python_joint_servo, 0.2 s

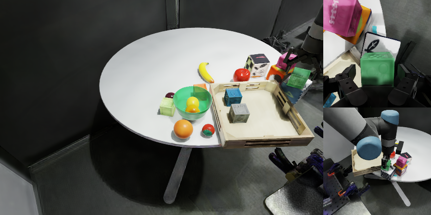R joints -214 -73 127 -144 -90 29, 454 -148 122, 0 0 -100, -90 -45 0, 77. Camera 142 553 587, 65 -26 -71, -44 -89 -8
arm.servo_j([-3.743, -1.268, 2.209, -2.513, -1.570, 0.508])
arm.gripper.move(0.077)

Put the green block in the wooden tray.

arm.servo_j([-3.743, -1.260, 2.216, -2.525, -1.570, 0.507])
arm.gripper.move(0.037)
